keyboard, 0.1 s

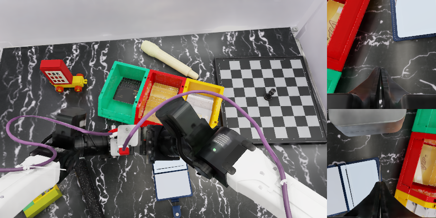R -28 602 169, -66 73 19, 1 -24 97, 0. L -100 696 202, 86 46 20, 8 25 -96, 0. Camera 753, -1 91 41, 100 1 0

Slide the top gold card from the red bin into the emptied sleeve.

R> d1 r2 s7 i3 q1 x1 L> r1 s4 k2 l1
